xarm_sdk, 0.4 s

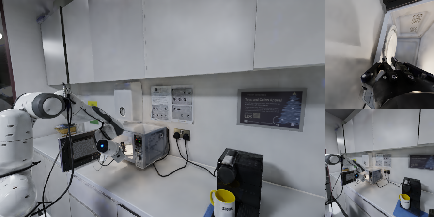R 622 119 94, 77 40 -50, 45 22 86, 24. Camera -96 -779 574, 80 59 -13, 59 -80 -2
arm.set_servo_cartesian([622.0, 119.5, 93.6, 120.3, -0.5, 117.1])
arm.set_gripper_position(230)

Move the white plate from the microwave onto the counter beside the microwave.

arm.set_servo_cartesian([637.9, 129.2, 86.4, 120.2, -0.3, 117.3])
arm.set_gripper_position(228)
